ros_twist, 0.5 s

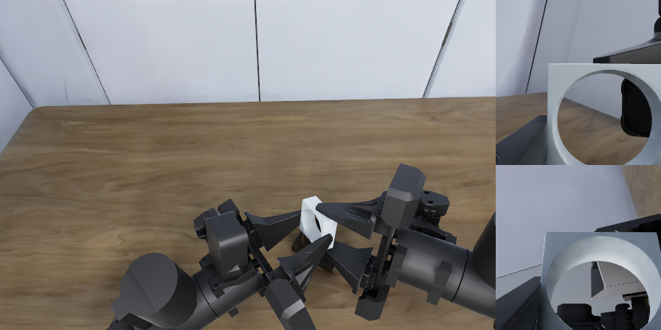R 165 6 184, 46 88 -9, -29 6 -95, 42. L 166 21 176, 52 -84 17, -85 -47 25, 42. Camera -65 62 556, 66 8 -75, 5 -100 -6

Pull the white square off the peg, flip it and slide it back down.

right_twist: {linear: {x: -0.001, y: 0.000, z: 0.001}, angular: {x: 0.00, y: 0.00, z: 0.01}}
right_gripper: {position: 0.000}
left_twist: {linear: {x: 0.001, y: 0.002, z: -0.005}, angular: {x: 0.02, y: 0.00, z: 0.01}}
left_gripper: {position: 0.066}
